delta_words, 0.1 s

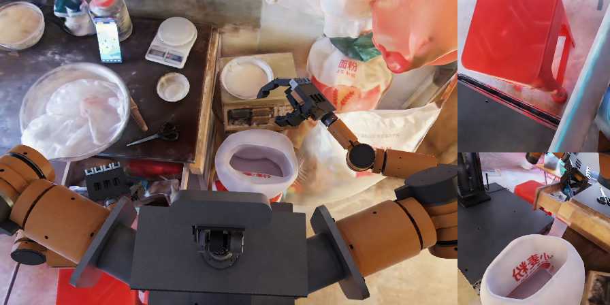R 151 1066 540, -75 55 -36, 16 -39 -91, 88, tips -96 -66 156, -130 -157 152, -107 -177 149, -37 -90 43, -18 -109 36. L -365 1303 336, 12 97 -23, -85 22 47, 1, tips -92 69 153, -101 117 135, -50 83 95, -36 90 43, -18 109 35. Camera 1214, 1 94 35, 100 -1 0

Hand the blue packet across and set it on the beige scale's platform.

R right 0 tipaway 0 close 1t500500500i500500500r500500501l500500500 L up 26 tipaway 0 close 1t501500500i500500500m502496496r500500500l500500500
